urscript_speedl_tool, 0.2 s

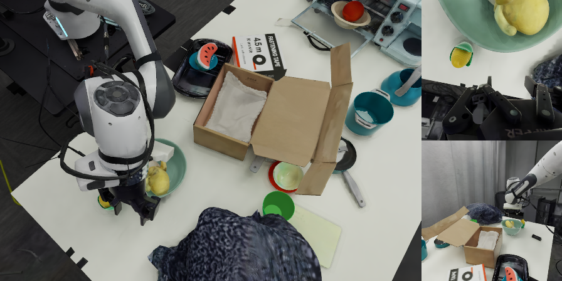R -186 686 149, -13 94 -32, 93 0 -36, 64. Camera 790, 0 89 45, 100 0 0

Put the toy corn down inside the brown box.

speedl(in_tool([0.013, -0.060, -0.029, 0.02, 0.01, 0.12]), a=5)
rq_move(71)
